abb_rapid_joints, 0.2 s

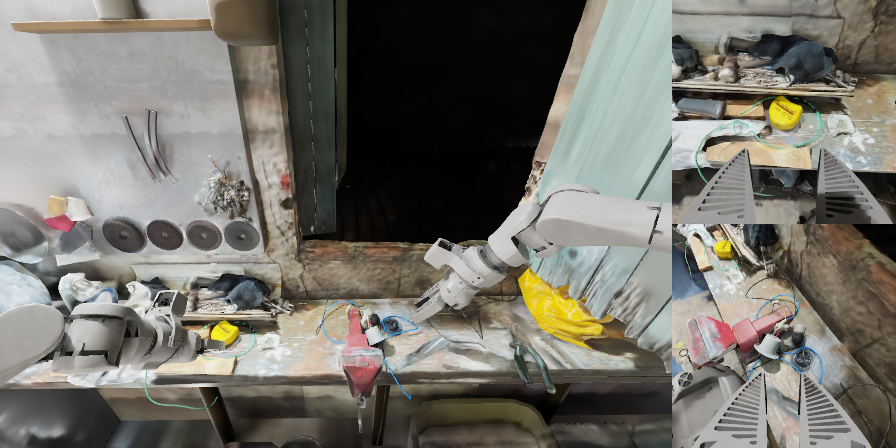R joints 34 -71 -96 -110 59 -45 28, 558 -180 165, 26 43 -87, 86 -50 0, 44. L joints 71 64 -12 -124 -103 51 48, 496 362 114, 56 3 -83, 5 -100 0, 90. Base. Camera 58 24 699, 87 0 -48, 0 -100 -1
T_ROB_R: MoveAbsJ [33.6,-71.3,-96.0,-110.4,59.0,-45.1,28.1], vmax, fine, tool0;
T_ROB_R: g_MoveTo 44.3;
T_ROB_L: MoveAbsJ [70.5,63.8,-12.2,-124.0,-102.8,51.4,48.5], vmax, fine, tool0;
T_ROB_L: g_MoveTo 90.1;
Set_base [0.0,0.0,0.0];

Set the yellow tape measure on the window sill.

T_ROB_R: g_MoveTo 44.1;
T_ROB_L: g_MoveTo 90.6;
Set_base [9.5,-0.1,0.0];
